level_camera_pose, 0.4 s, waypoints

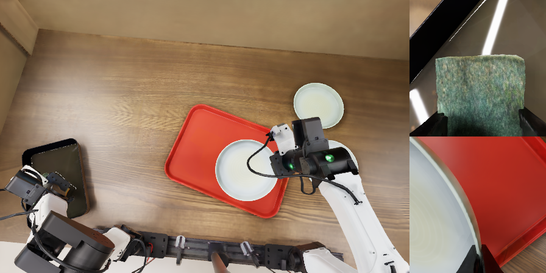R 213 760 176, -21 95 24, 90 9 42, 3. L -484 873 112, -48 83 28, 54 3 84, 45. Camera 924, 1 95 31, 100 -1 0
R553690294479595524590509542003 L379718278452583528554503584045

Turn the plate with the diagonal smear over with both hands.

R554692293482595524591507541000 L379723280453583531555500583034
